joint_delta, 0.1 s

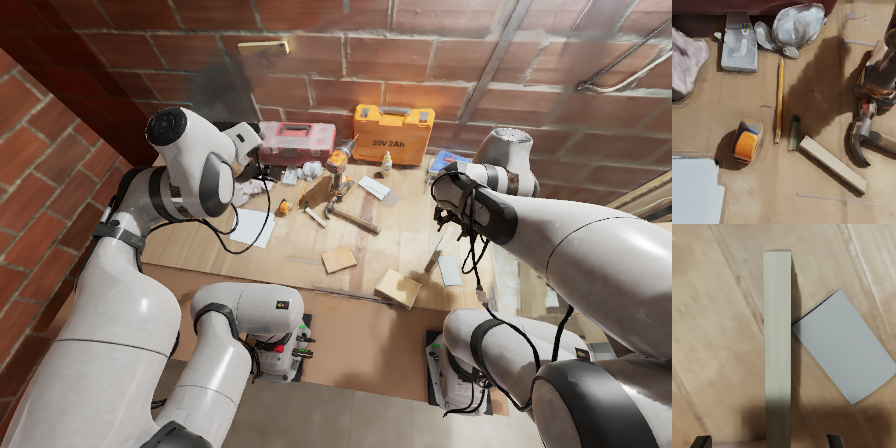R joints -5 -33 13 -157 13 119 25, 318 -224 208, -10 5 -99, -45 -89 0, 57. L joints 4 -64 7 -161 3 124 7, 345 339 375, 46 0 -89, 0 -100 0, 90. Camera -99 20 929, 49 13 -86, 14 -99 -7

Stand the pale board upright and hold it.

R497541525445499631507499 L446467559448474542580499
